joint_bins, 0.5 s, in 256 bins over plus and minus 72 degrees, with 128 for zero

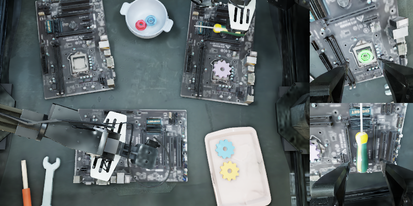R joints -49 5 22 0 61 -40, 263 -235 84, 2 2 -100, 99 -14 2, 48. L joints -13 13 14 0 61 0, -87 88 76, -1 -4 -100, -97 25 0, 48. Camera -122 2 865, 19 -3 -98, 0 -100 3

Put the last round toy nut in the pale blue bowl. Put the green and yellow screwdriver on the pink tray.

128 128 128 128 128 128 183 128 128 128 128 128 128 177
